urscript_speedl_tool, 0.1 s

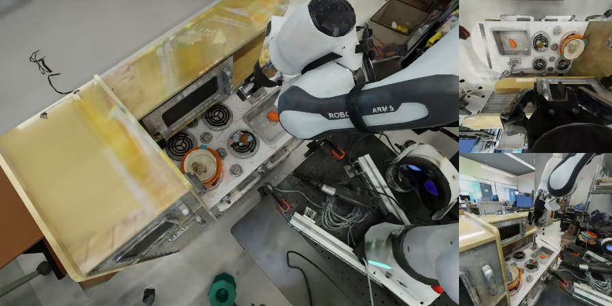R 59 583 391, -24 93 26, -73 0 -68, 58. Camera 973, 0 95 33, 100 0 0

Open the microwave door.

speedl(in_tool([-0.031, -0.001, 0.009, 0.03, -0.12, 0.09]), a=5)
rq_move(87)
